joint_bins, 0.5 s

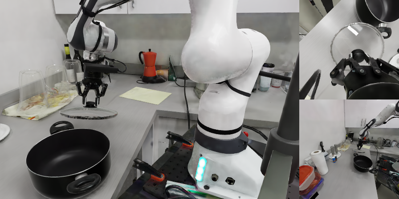R joints -16 24 7 -119 16 136 3, 555 -37 128, -8 28 -96, 42 88 22, 47. Camera -123 498 491, 52 -76 -38, -82 -57 0

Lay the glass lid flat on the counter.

153 154 106 137 88 164 164 19
